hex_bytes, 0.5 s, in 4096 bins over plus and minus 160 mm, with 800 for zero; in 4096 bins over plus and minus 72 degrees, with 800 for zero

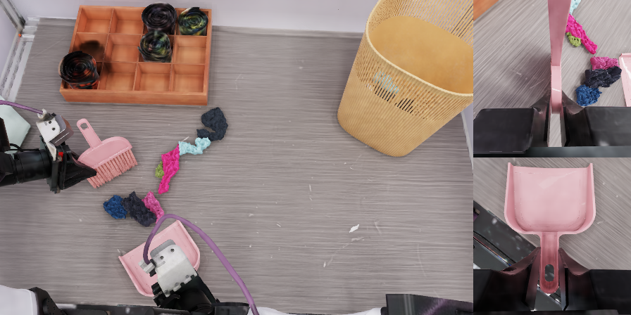R -89 793 75, -41 72 55, 81 2 59, 25. L -296 794 323, 78 49 40, 56 -22 -80, 10. Camera 863, 1 92 40, 100 -2 0

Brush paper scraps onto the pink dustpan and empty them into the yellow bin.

7F77FF7FF800800800FFF7FD80580A7FC806801FFF
